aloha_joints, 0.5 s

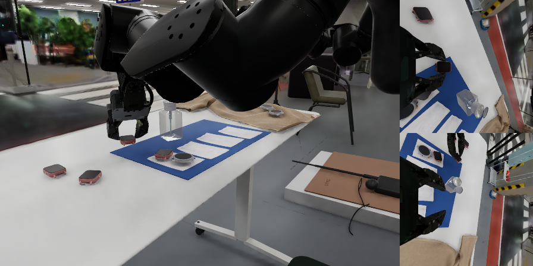R joints -30 -26 27 -112 -95 65 -70, 510 -96 152, 62 13 -77, 21 -98 0, 64. L joints -25 34 -24 -102 30 65 -11, 548 178 52, 54 -35 -77, -54 -84 0, 39. Camera -59 667 306, 57 -76 -30, -80 -60 0
[-0.433, 0.590, -0.412, -1.785, 0.523, 1.139, -0.197, 0.42, -0.528, -0.462, 0.480, -1.951, -1.650, 1.141, -1.229, 0.67]

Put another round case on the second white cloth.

[-0.524, 0.724, -0.762, -1.913, 0.413, 0.943, -0.519, 0.29, -0.151, -0.838, 0.148, -2.177, -1.607, 1.067, -0.900, 0.77]
